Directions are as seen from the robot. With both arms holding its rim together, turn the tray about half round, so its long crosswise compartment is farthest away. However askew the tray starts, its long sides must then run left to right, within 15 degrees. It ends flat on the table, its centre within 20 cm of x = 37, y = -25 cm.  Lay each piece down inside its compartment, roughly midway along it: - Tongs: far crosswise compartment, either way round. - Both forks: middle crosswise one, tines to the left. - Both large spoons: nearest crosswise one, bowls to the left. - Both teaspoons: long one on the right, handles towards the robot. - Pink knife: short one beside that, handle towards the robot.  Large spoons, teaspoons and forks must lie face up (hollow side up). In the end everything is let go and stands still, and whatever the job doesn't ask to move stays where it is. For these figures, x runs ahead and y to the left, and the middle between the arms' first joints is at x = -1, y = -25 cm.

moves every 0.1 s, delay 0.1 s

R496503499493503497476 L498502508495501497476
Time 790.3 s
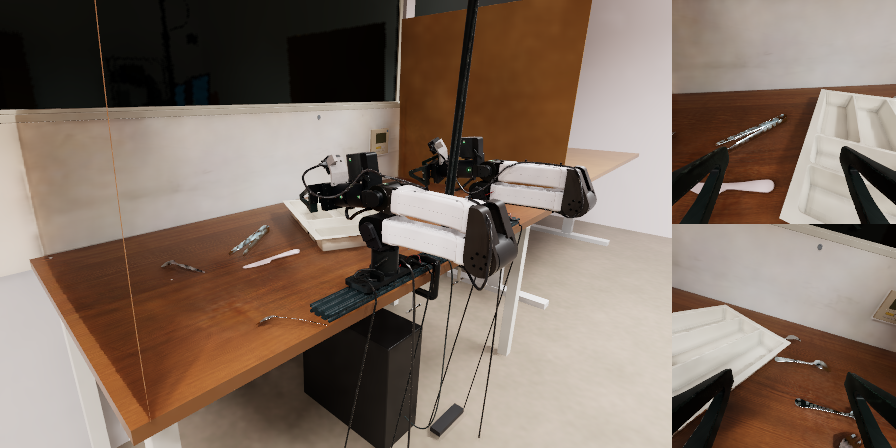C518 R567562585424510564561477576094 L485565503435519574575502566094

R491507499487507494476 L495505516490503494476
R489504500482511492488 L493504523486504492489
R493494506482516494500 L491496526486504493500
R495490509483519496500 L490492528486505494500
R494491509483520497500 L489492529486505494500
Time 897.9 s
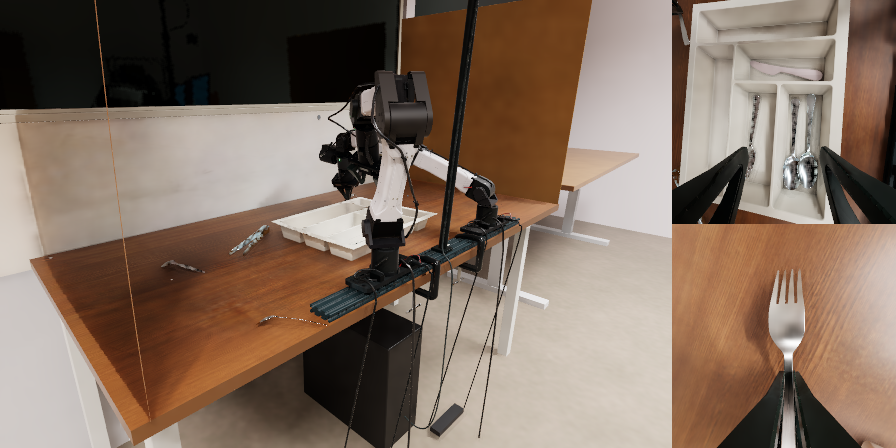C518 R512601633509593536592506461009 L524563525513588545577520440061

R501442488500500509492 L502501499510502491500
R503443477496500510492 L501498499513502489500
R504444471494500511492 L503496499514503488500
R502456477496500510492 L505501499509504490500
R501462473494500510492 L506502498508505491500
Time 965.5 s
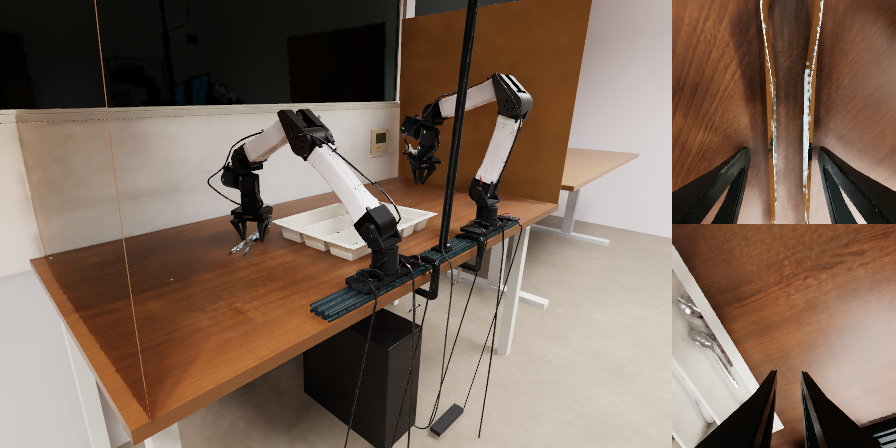C518 R573579593494597525594498533022 L435606529498600500597502476058

R497488505502501503500 L503504495
R497488505502501503500 L503504495
R498491504502501503500 L503504495
R499494502 L503504495
R499496500 L503504495
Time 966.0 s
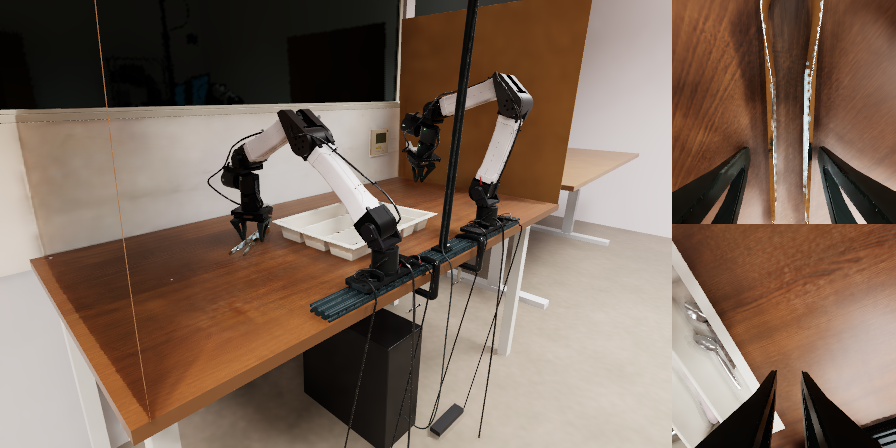C518 R573576595492596526595499532022 L435606529498600500597502476058

R499498500 L503504495
L503504495
L503504495
L503504495
L503504495499500498460
L503504495499500498460
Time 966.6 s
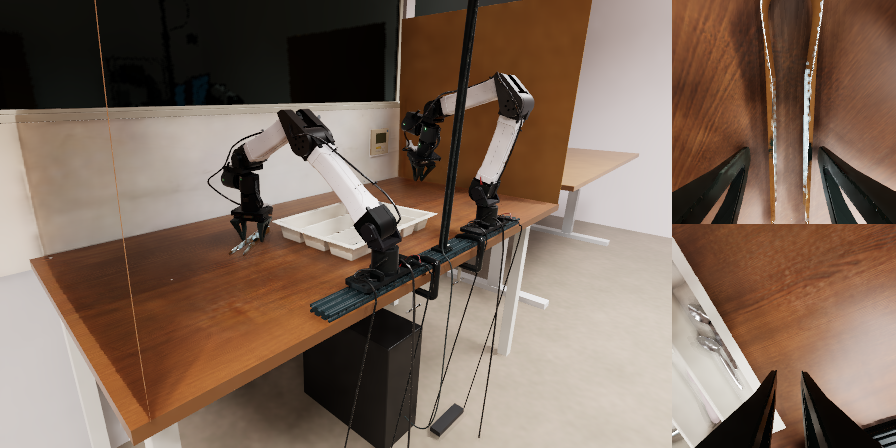C518 R573576595491596527595500532022 L435606529498600500597502476048

L502503496499499499462
L502503496499499499480
L502503496499499499486
L502503496499500499486
L502503496499500499486
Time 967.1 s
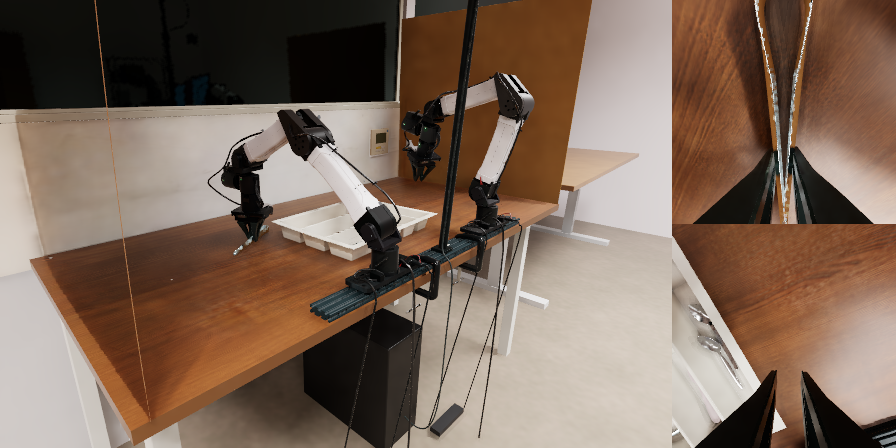C518 R572576595491596527595500532022 L435607529498600500597502476015

L502490496
L502477496
L500457497
L494437502502499503490
L501430516505503506490
L515432525506507507490
L527442530506510507490
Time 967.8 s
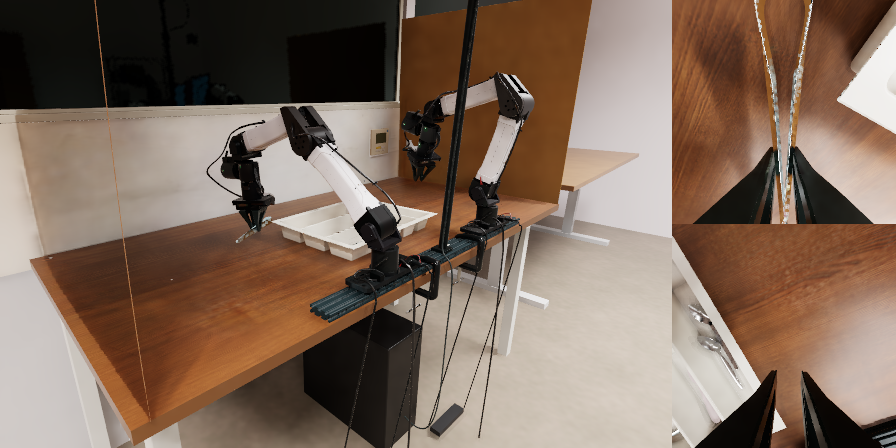C518 R572576595491596527595500532022 L440596527505600494597493475015

L531449534506511507490
L530456529506509507490
L531464525505508505490
L533470523504508505490
L535475522504508504490
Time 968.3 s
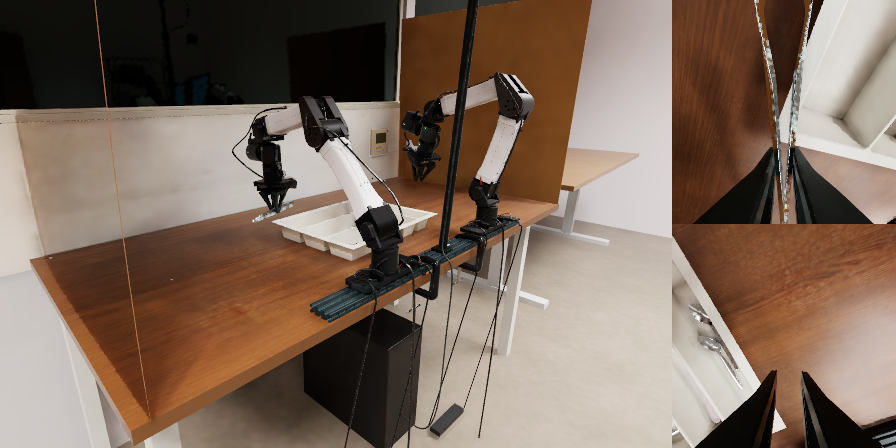C518 R572576595491596527595500532022 L453586539502600496592497460015

L537479522503509503490
L535480522504508503490
L534480522504508504490
L534480523505508504490
L534479525505508504490
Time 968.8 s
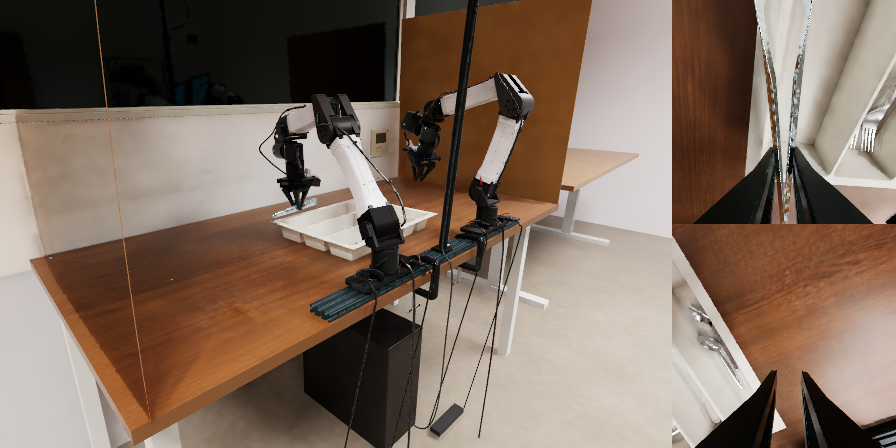C518 R572576595491596527595500532022 L470587547502600494585495447015

L534479524506508504490
L533482525506508504490
L533486525505508503490
L533489523505508503490
L524503520505505503490
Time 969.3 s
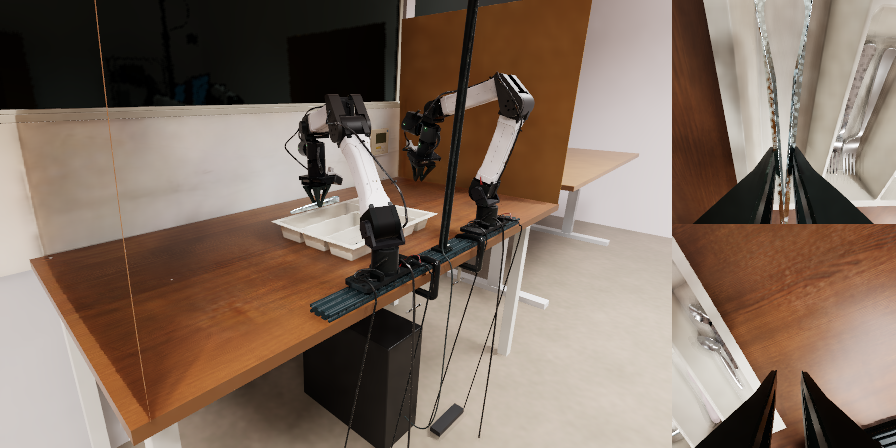C518 R572576595491596527595500532022 L485587556501600495576496436015

L516516516504503502490
L511525507501501501490
L506526503
L504525501
L502520499
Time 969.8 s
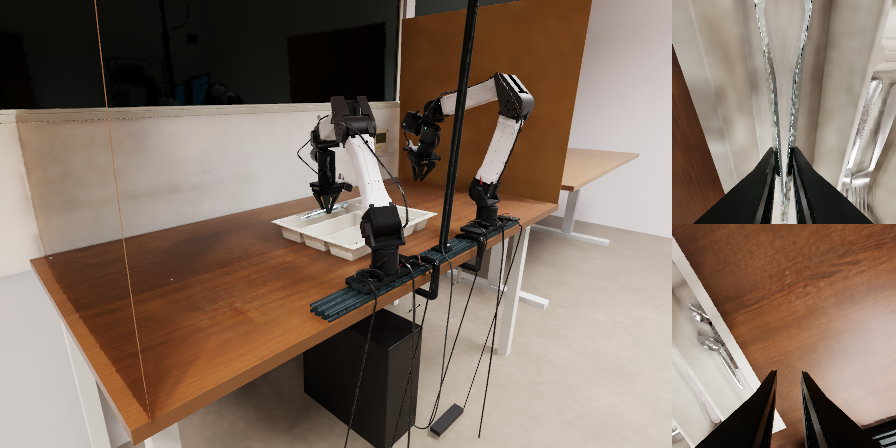C518 R572576595491596527595500532022 L491596562499600500573501432015

L501515500
L501510501
L501508501
L501508501
L501508501
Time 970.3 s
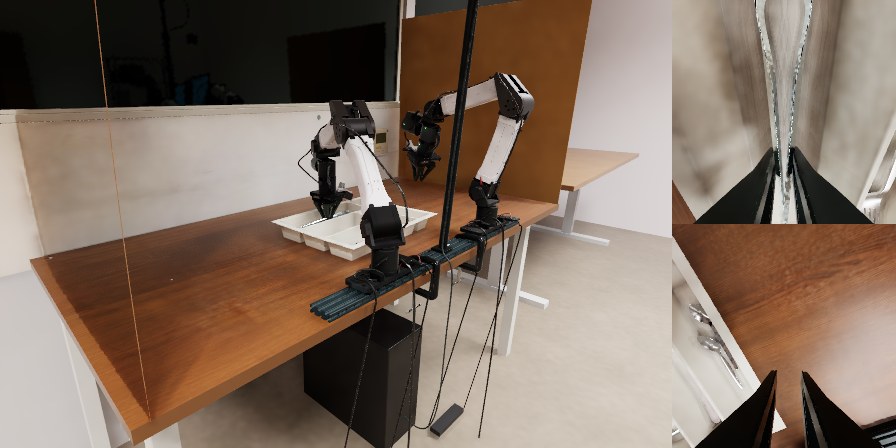C518 R572576595491596527595500532022 L491602561499600499573500432015

L501508501
L501508501
L500505501
L501502501
hold
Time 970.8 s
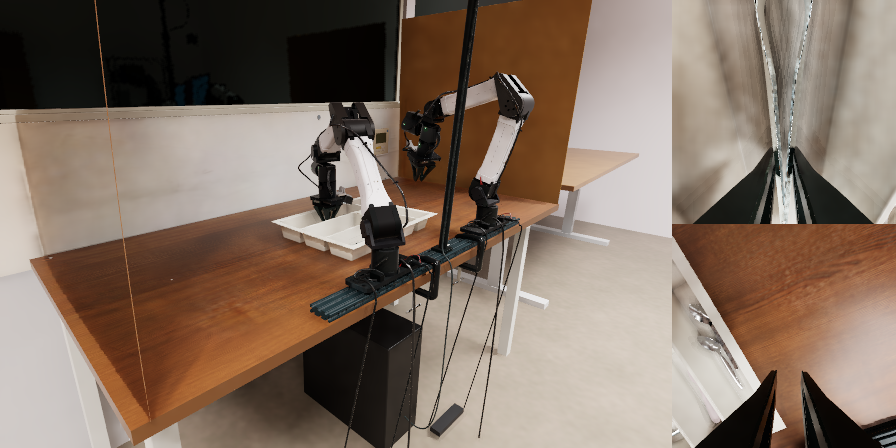C518 R572576595491596527595500532022 L491605561499600499573500432015

L500499502
L500499502
L500499502
L500499502
L500499502
L500499502
hold
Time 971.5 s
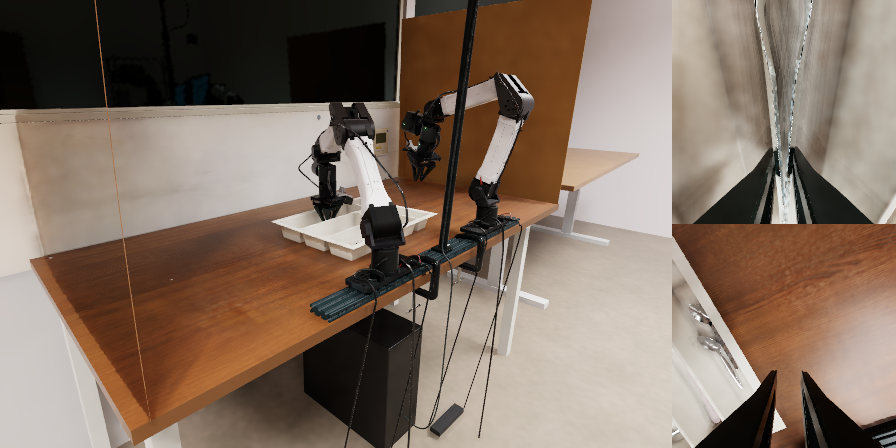C518 R572576595491596527595500532022 L492605561499600499573500432015

hold
hold
hold
L499499502
L499499502
L500498502
L499498502
L499498502
L499498502
L499498502
L499498502
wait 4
L500500500500501500530
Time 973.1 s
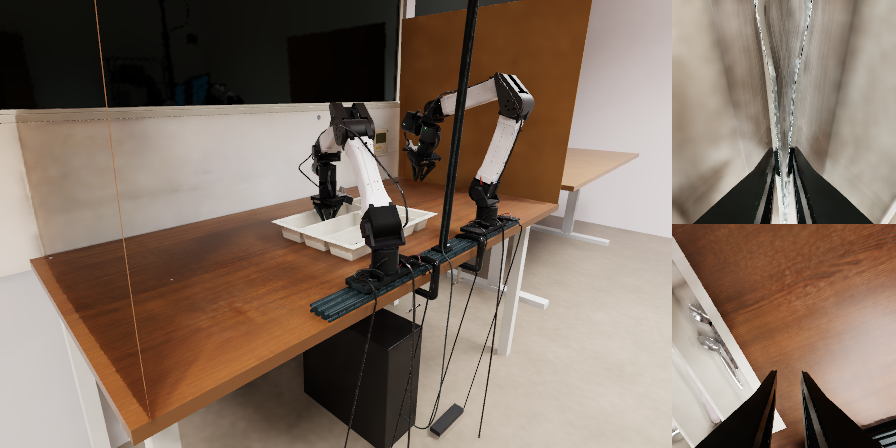C518 R572576595491596527595500532022 L491605562498600499574501432015

L500500499500501500530
L500500499500501500520
hold
hold
hold
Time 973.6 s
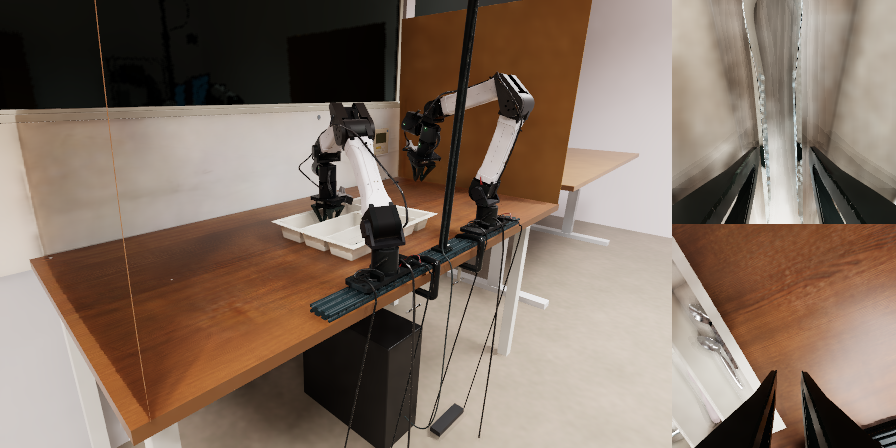C518 R572576595491596527595500532022 L491605562498600499573501432043

hold
hold
L500493500
L500487500
L499471503
L498457506
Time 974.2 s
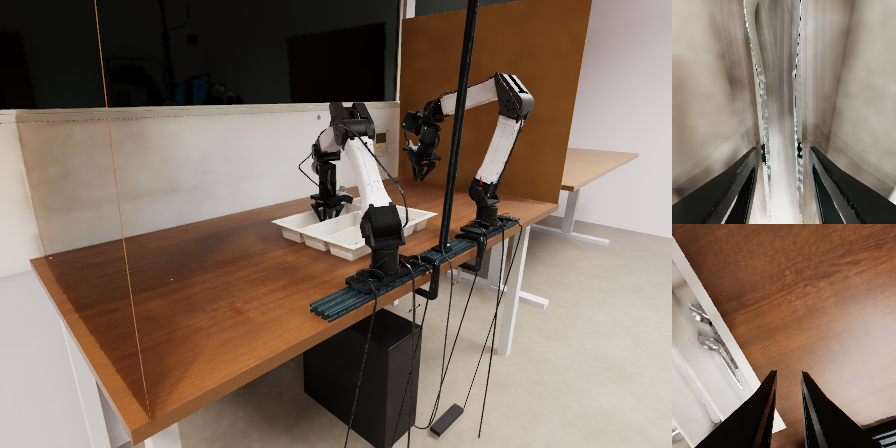C518 R572576595491596527595500532022 L491604562499600498573500432043

L493447504502498501500
L488443499503496501500
L477453489503492501500
L468461484504490502500
L463468480504488502500
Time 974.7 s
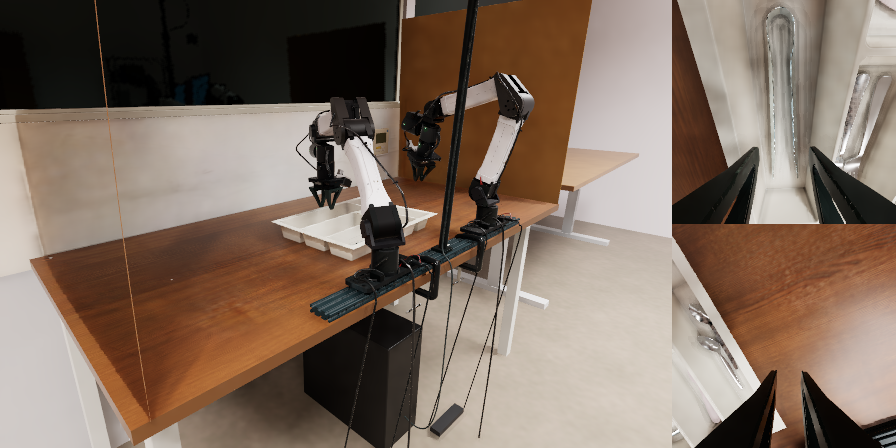C518 R573576595491596527595500532022 L489589561499600496575498433043

L462472478504488502500
L463474477504488501500
L466475476503488501500
L466477474502488501500
L466478475502488501500
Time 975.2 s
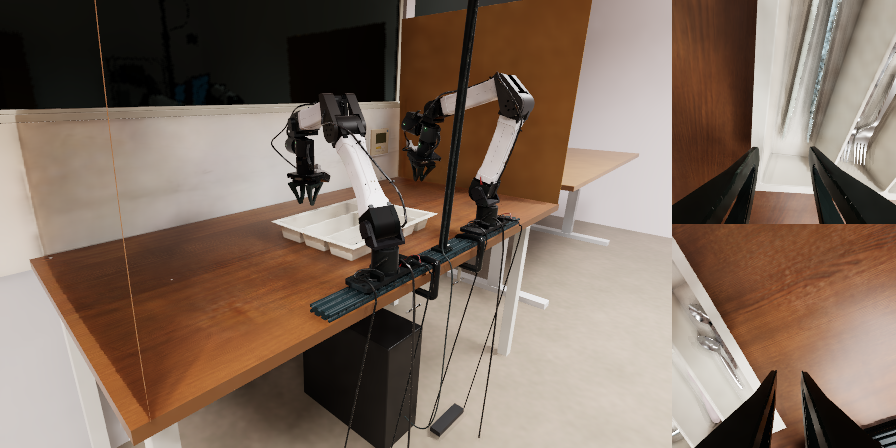C518 R573576595491596527595500532022 L473584552499600497584499446043

L467477476503489501500
L464475477504488502500
L465475477503488502500
L468475479503489502500
L478480485503492502500
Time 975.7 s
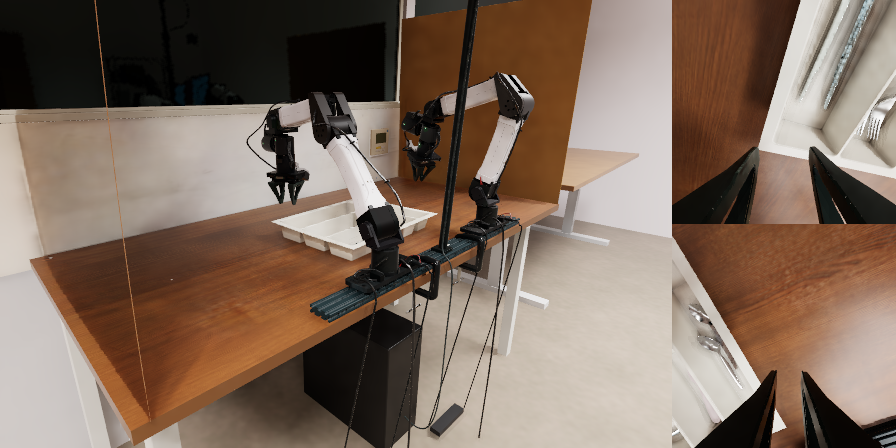C518 R573576595491596527595500532022 L459581543500600497592499460043

L482485487502493501500
L484487487501494501500
L483487488502494501500
L485491487501494500500
L488493488500495499500
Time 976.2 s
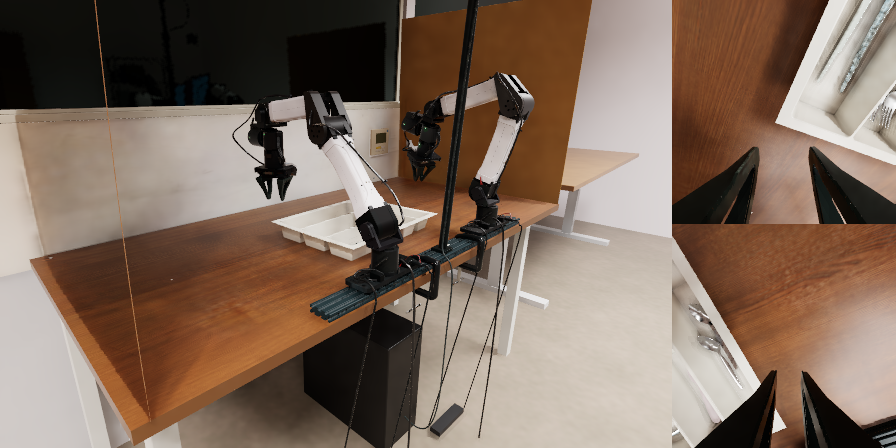C518 R573576595491596527595500532022 L452576538498600499594502467043

L490495491500496499500
L491497492500496499500
L492500492499496499500
L492502491499496498500
L492502492499496498500
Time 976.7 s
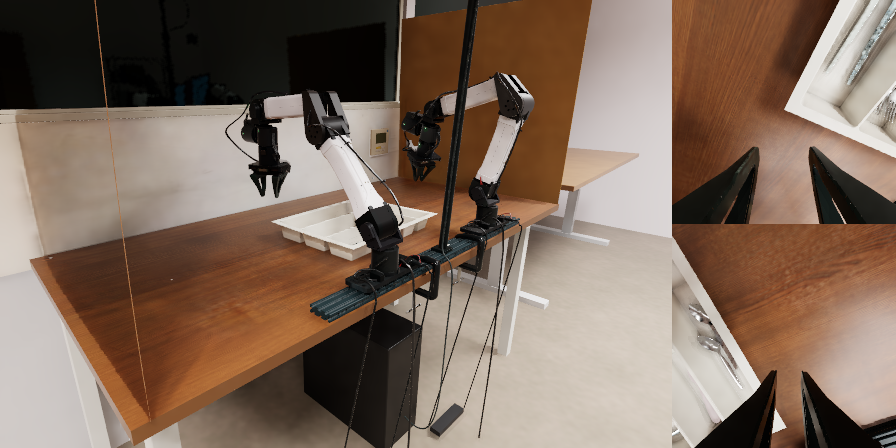C518 R573576595491596527595500532022 L448574536497600500596503471043

L494502493499497498500
L496502495499498498500
L499502496
L499502496
L499503496
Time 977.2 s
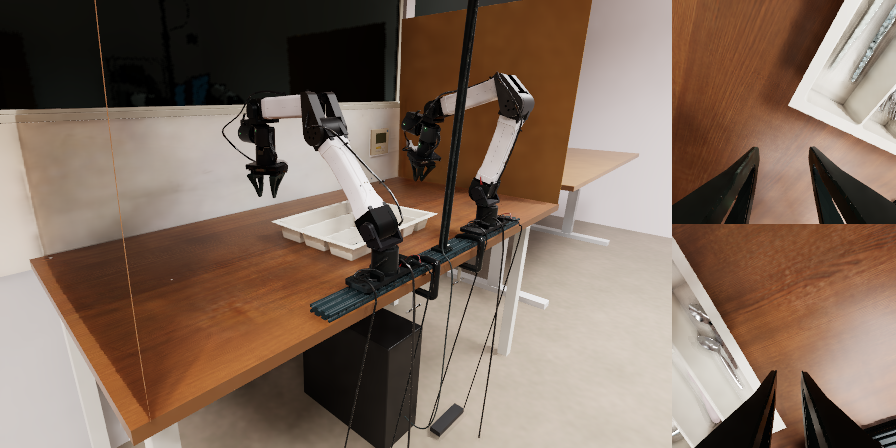C518 R573576595491596527595500532022 L447574535497600500596503472043

L499503496
L499502497
L499501498
hold
hold
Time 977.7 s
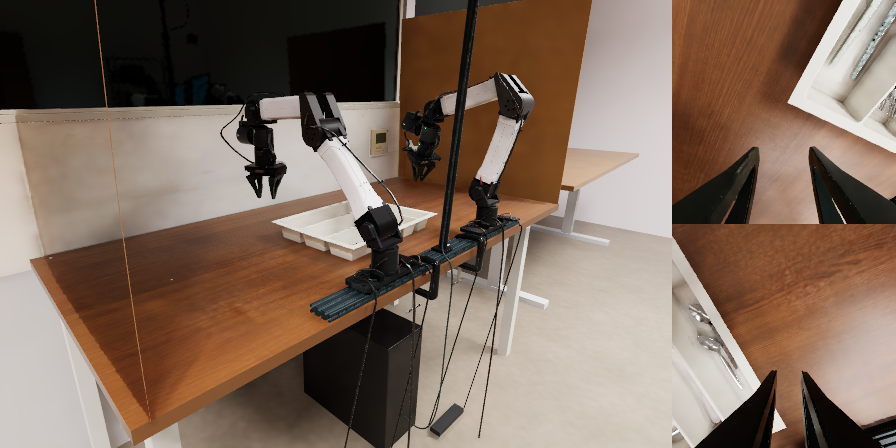C518 R573576595491596527595500532022 L446574534498600498596501473043

hold
hold
hold
hold
hold
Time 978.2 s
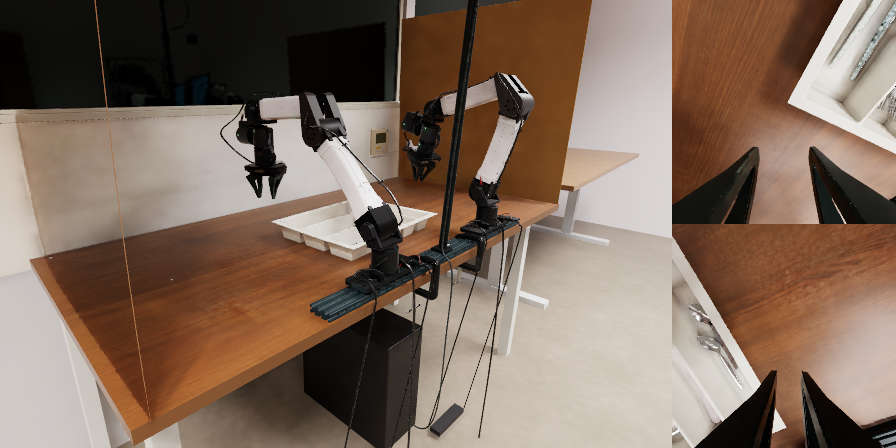C518 R573576595491596527595500532022 L446574534499600499596501473043

hold
hold
hold
hold
hold
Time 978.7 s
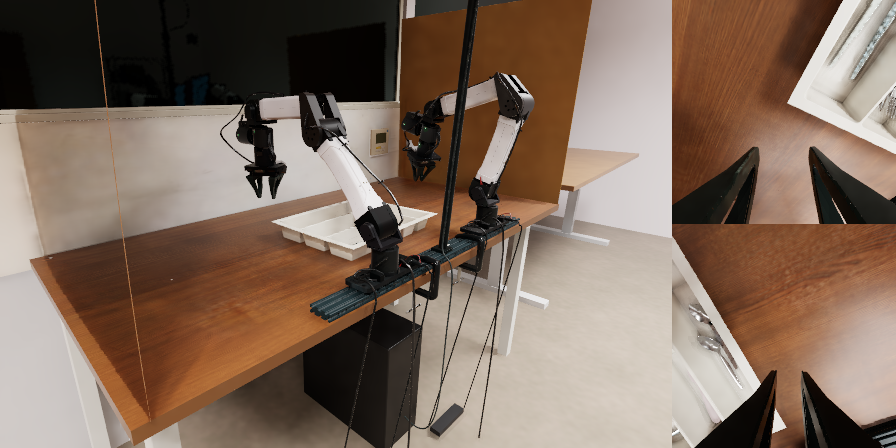C518 R573576595491596527595500532022 L446574534499600499596501473043

hold
hold
hold
hold
hold
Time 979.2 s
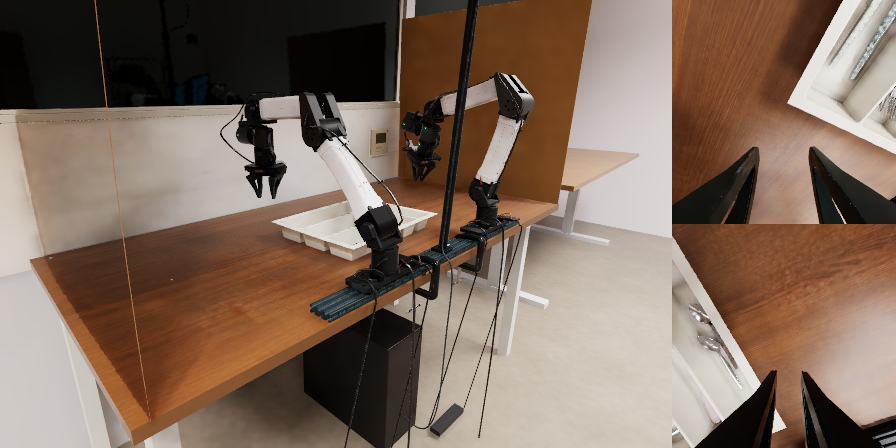C518 R573576595491596527595500532022 L446574534499600499596501473043

done
